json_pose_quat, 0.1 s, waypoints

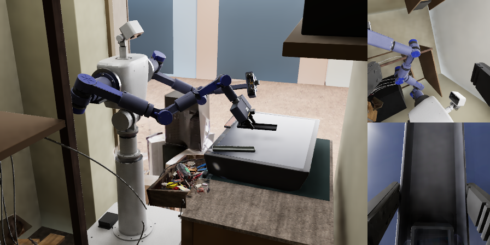R 694 62 173, 59 15 -79, 1 -98 -17, 47. L 602 414 312, 4 -90 43, -24 41 88, 71. Camera 953 -1676 813, -32 88 -34, 94 34 0
{"right": {"position": [0.694, 0.062, 0.173], "rotation": [0.085, -0.947, 0.022, -0.310], "gripper": 0.047}, "left": {"position": [0.602, 0.414, 0.312], "rotation": [0.838, 0.533, -0.046, 0.111], "gripper": 0.071}}

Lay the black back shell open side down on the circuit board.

{"right": {"position": [0.664, 0.115, 0.223], "rotation": [0.222, -0.913, 0.048, -0.340], "gripper": 0.035}, "left": {"position": [0.601, 0.414, 0.311], "rotation": [0.835, 0.536, -0.046, 0.111], "gripper": 0.072}}
